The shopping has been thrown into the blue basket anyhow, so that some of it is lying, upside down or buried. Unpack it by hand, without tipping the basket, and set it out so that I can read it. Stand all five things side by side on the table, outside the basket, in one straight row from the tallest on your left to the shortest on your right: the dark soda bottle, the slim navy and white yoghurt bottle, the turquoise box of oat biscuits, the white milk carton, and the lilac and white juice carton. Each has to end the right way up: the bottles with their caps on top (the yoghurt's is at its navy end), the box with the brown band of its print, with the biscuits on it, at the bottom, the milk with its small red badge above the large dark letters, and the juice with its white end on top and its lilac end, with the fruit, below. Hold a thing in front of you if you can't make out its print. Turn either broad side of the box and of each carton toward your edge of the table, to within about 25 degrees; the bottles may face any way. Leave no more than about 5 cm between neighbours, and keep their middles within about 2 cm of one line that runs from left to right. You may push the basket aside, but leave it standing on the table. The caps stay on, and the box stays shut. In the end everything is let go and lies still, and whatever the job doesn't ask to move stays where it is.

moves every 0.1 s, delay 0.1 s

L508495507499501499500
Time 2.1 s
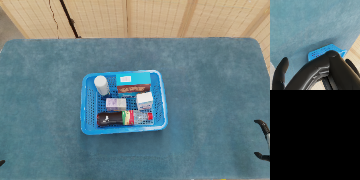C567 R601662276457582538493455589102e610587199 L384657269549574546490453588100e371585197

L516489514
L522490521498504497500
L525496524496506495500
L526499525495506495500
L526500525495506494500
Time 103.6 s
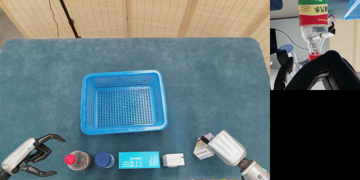C567 R567686274462592496430474566037e591604240 L435652260598516485516495599085e391619163

R497500492490510513490
R497502492490510513490
R497502493490510514490
R497503492489510514490
R497504491489509513490
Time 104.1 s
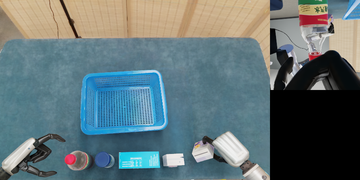C567 R565686270438578488450472582037e593605238 L435652260598516485516495599085e391619163

R496505491489509513490
R496505491489510514490
R496505491489510514490
R496505491489509513490
R495505491489509513490
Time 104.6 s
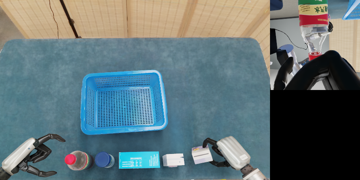C567 R564687266419557488471480594037e595606235 L435652260598516485516495599085e391619163

R495505491489510514490
R496505491489510514490
R496505491489510514490
R497510493490509512490
R497514494492506509490
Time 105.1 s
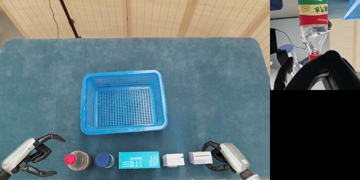C567 R563689262406533495492494599037e596609232 L435652260598516485516495599085e391619163

R497512495495504506490
R498510497497502503490
R498509498
R498509499
R498507499
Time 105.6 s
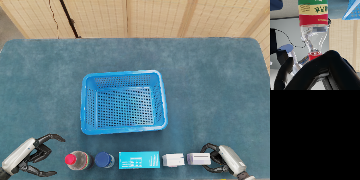C567 R562694261404527498498500600037e596612230 L435652260598516485516495599085e391619163

R499507499e502504494
R499507499e502505494
R498507498
R498504498
R498502499
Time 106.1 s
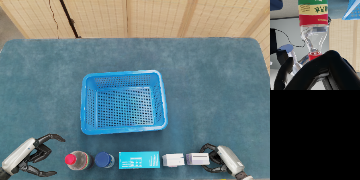C567 R562697261404527498497500600037e596615228 L435652260598516485516495599086e391619163

R498501499
R498501499
R498501499
R498501499
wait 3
R500500500500500500540
R500500500500500500540
R500499500500500500525
R500499500500500500506
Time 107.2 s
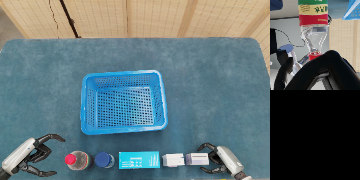C567 R562697261403526498498500600062e596615228 L435652260598516485516495599086e391619163

hold
R502499500
R505486500
R508473500
R508459501
R506452500
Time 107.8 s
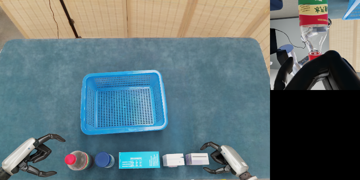C567 R563690261403526498498500600063e597608230 L435652260598516485516495599086e391619163

R503451501
R501455500
R500464499
R502471500
R502485500
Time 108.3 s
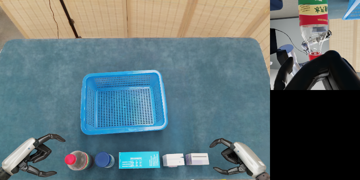C567 R564668261403526498498500600063e598589234 L435652260598516485516495599086e391619163

R502495500e502492496
Re503497496
hold
hold
hold
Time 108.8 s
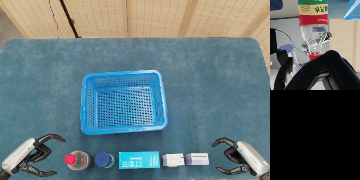C567 R564665261403526498498500600063e599585233 L435652260598516485516495599086e391619163

hold
hold
hold
hold
hold
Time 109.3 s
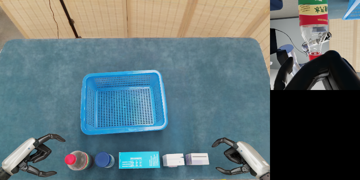C567 R564665261403526498498500600063e599585233 L435652260598516485516495599086e391619163

hold
hold
hold
hold
hold
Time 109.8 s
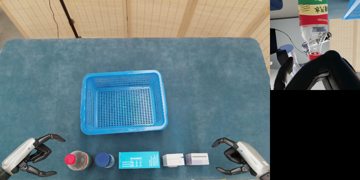C567 R565665261403526498498500600063e599585233 L435652260598516485516495599086e391619163

done
